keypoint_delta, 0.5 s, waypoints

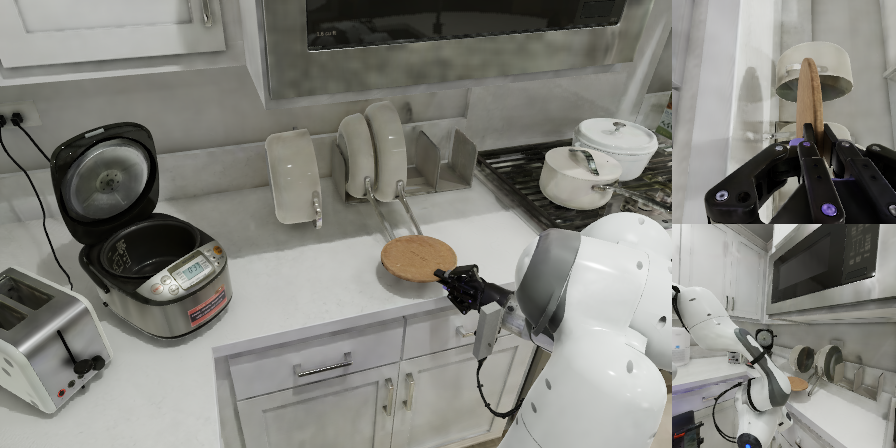R 237 732 818, -75 6 66, -3 -100 5, 8. Camera 810, 0 58 81, 100 0 0

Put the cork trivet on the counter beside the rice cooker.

R360509488493518485489535486
